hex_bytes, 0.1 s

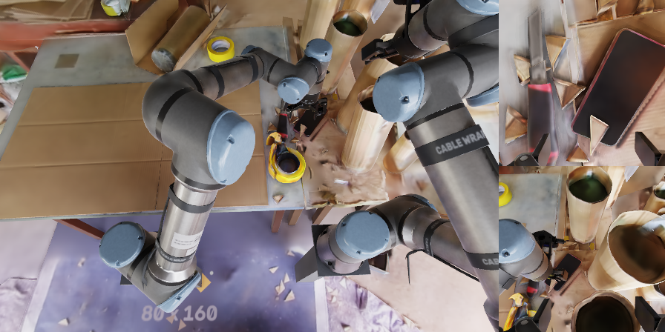R 326 498 547, -1 87 50, 100 -2 5, 88. L 188 858 642, 1 100 0, 99 -1 -11, 88. Camera 928, -1 89 45, 100 1 0

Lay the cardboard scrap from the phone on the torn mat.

8008008008008008000028017FB7FF800800800000
